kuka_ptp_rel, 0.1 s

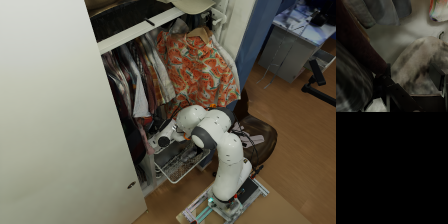R joints 7 20 -3 -132 -108 157 -26, 578 23 60, 57 -32 -76, -66 -72 -19, 60. Camera -71 483 1409, 45 -37 -81, -64 -77 0

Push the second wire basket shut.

PTP_REL {A1 0.00, A2 -0.55, A3 0.15, A4 -0.37, A5 0.71, A6 -0.11, A7 -0.67}
GRIP(59.7)
